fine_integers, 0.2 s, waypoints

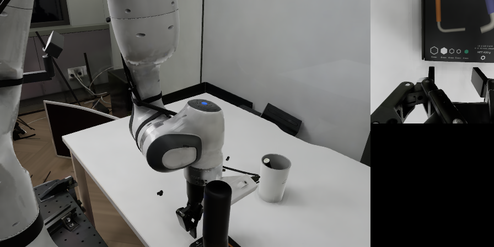R 374 -131 38, 0 -1 -100, -100 3 0, 49. Camera -14 -527 630, 57 68 -47, 77 -64 0
37399,-13136,3759,21877,-22441,182,4943

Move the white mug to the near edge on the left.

39240,-12160,8815,20467,-23798,31,4995
